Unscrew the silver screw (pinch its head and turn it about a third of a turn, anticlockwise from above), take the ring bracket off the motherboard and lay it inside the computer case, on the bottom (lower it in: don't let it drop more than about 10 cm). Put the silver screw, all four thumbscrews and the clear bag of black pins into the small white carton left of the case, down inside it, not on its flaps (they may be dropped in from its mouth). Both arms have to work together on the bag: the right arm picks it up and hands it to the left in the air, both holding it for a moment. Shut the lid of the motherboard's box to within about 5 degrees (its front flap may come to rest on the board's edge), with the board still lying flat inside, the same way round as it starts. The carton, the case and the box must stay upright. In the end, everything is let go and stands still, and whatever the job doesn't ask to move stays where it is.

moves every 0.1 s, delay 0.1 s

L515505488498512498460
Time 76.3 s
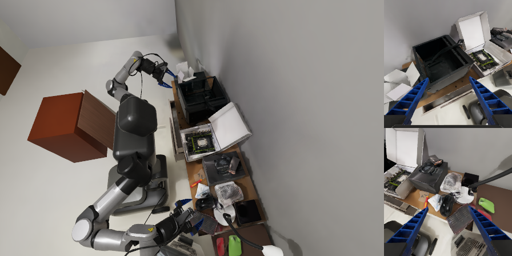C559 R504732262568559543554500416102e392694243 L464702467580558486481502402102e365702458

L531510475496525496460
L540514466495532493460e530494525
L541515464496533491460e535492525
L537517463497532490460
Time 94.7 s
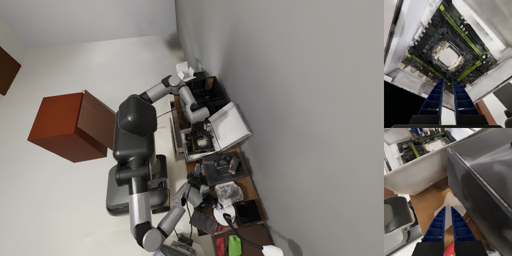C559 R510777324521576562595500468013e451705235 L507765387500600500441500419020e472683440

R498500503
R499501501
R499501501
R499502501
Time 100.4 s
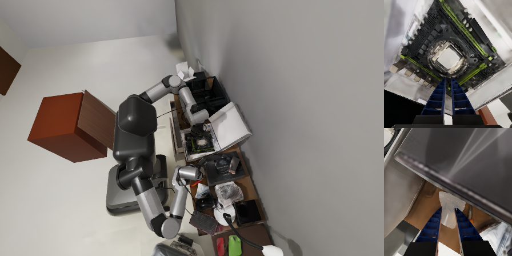C559 R510779324530591528567500426030e469708244 L506765389500600500443500418011e469678441

L495440524497490489490
R496480497e504476495 L492443534496487487490
R492459494500499501490e503459490 L491447537496485487490e447469538
R494442498502494501490 L490453543494483488490e440477538
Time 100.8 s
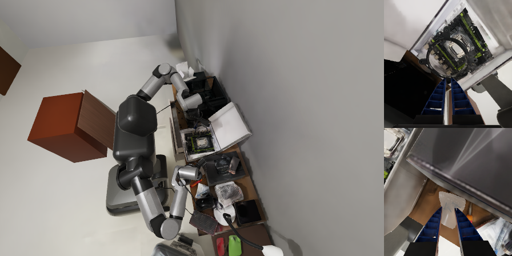C559 R508775324528592528567502426030e469704243 L503745399513599498456504410011e456668453

R494436503505491502490 L490457548493482488490
R497435515509486499490 L489466554492481489490
R498439526511483497490 L488472556491482490490
R499449541513481491490 L486483560490482493490
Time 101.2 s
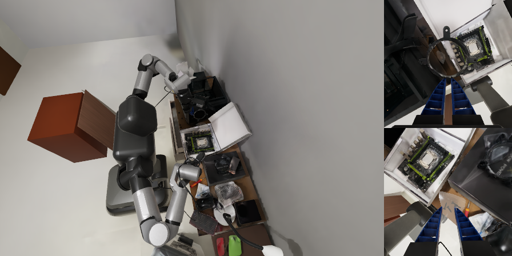C559 R503750328519589541579511439030e468687240 L499730420529595493481499402011e431664467

R501457552515479486490 L485490562490482495490
R497467560515478484490e522531515 L485501564491482499490
R498472563515479482490e527538522 L486509564492483501490
R496477566515479481490 L489522561495485505490
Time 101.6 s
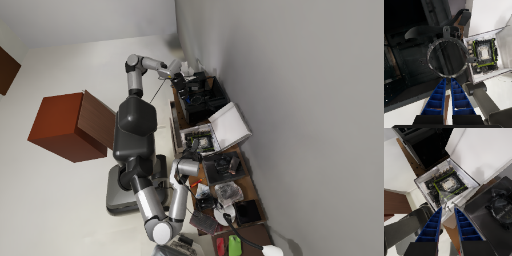C559 R504734349520575563594502467030e473692244 L493727445536593489504486401011e408667472

R496480567514480480490 L493531559497486509490
R494481567514481480490 L501542550501490514490
R493481567513481480490 L507550542503492517490
R494483566513482480490 L511556531504495517490
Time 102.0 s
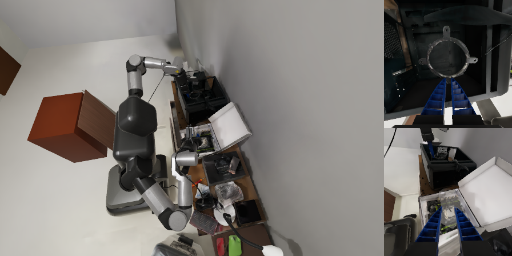C559 R503725379519552583596472495030e484708259 L492744469520598493524488404011e414670472

R494483566513482479490e516535548 L512559527505497517490
R495484566512484479490e512532550 L511561517505499513490e549533498
R496482566513485479490 L507561511504499510490e537539497
R496483565512486478490 L502550503500499505490
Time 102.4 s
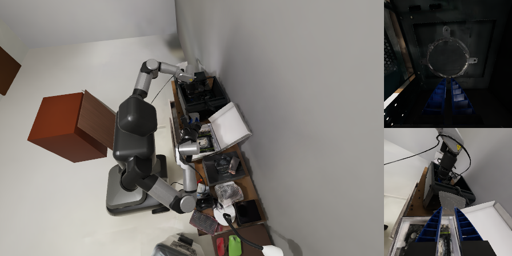C559 R502717406511530595581442509030e490718277 L496768477501600500528500404011e432678471

R498485564512488477490 L501536501
R498488553510491481490e505507542 L500517502
R499492542507494486490e503504535 L499506501
R500495523504497493490 L502499501
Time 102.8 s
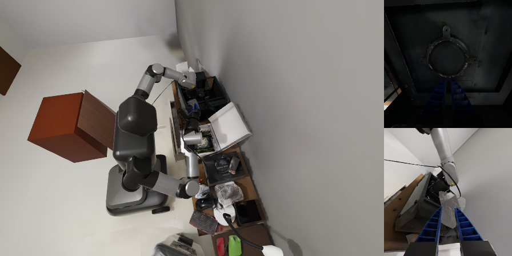C559 R502712425505515599562422509030e492721290 L496777477499600499528500404011e437684471

R499499508 L502499501
L502499501
L502499501
hold
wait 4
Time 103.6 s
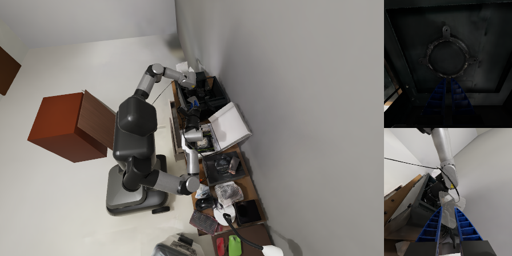C559 R502711429503512599558419508030e493722295 L497777477500600500528500404011e437684471

L500500500500500500525
L500500500500500500525
L500500500500500500519
hold
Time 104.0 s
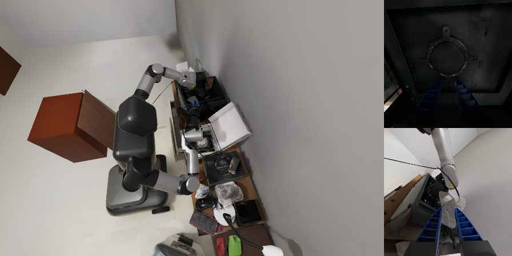C559 R502711429503512599558419508029e493722295 L497777477500600500528500404033e437684471

hold
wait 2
L499481499
L499462498499501499500
L500445493496504495500
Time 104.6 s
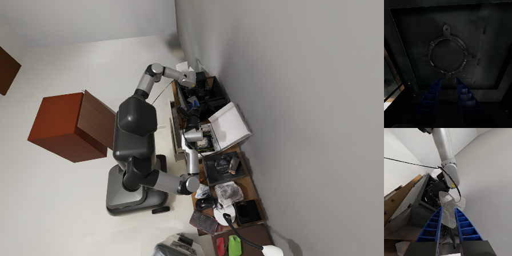C559 R502711429503512599558419508029e493721295 L496772477499600500528500404035e435682471

L497440488494506493500
L495438484492509490500
L494439480490511488500
L493440479490512486500
